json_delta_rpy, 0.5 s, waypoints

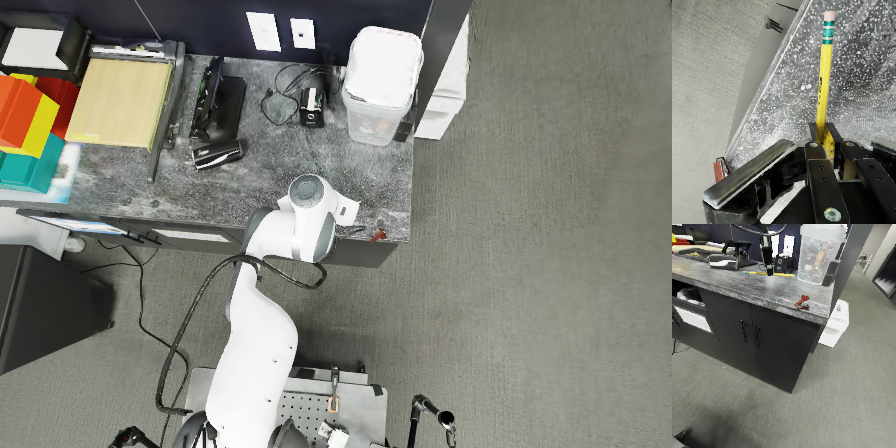R 816 -44 87, 18 -10 -98, 84 53 10, 7. Camera 538 -96 1039, 25 4 -97, 14 -99 0

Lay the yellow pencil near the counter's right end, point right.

{"arm": {"position": {"x": 8.6, "y": -62.7, "z": 3.9}, "rotation": {"roll": 2.7, "pitch": -3.7, "yaw": -20.3}, "grip": 0.00}}
